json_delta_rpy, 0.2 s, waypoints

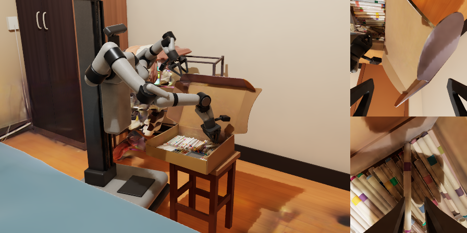R 515 32 68, 23 21 -95, 70 -72 1, 23. L 279 236 358, 57 -3 -82, 4 100 -1, 89. Camera 894 -1666 829, -31 89 -34, 94 33 0

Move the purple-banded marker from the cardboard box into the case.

{"right": {"position": {"x": -2.9, "y": 1.4, "z": -1.0}, "rotation": {"roll": -0.1, "pitch": 0.6, "yaw": 0.5}, "grip": 0.27}}
